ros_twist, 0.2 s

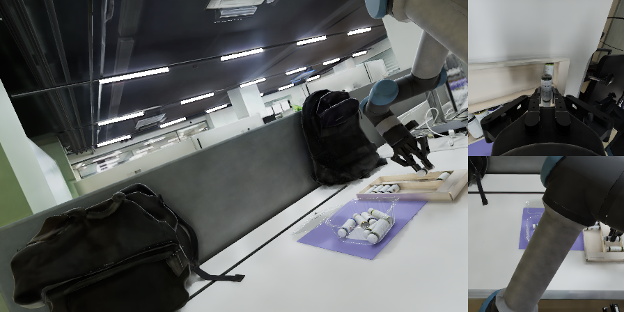R 476 -307 70, -43 20 -88, -90 -3 44, 21. Camera 71 598 381, 86 -51 -5, -49 -79 -37

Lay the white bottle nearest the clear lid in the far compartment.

twist: {linear: {x: 0.000, y: -0.046, z: -0.022}, angular: {x: 0.18, y: -0.01, z: -0.02}}
gripper: {position: 0.000}
